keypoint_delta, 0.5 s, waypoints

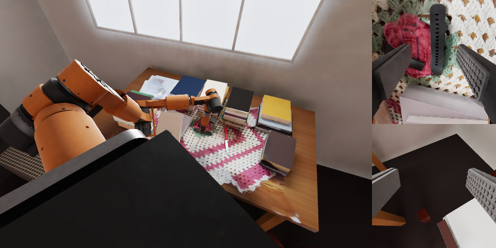R 737 746 31, 58 66 48, 64 0 -77, 73. L 112 817 676, 0 98 20, -34 19 -92, 54. Base. Head 50 49. Camera 868, 0 76 65, 100 0 0

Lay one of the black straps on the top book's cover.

R500500500 L495533500497501495500500503 B500500500
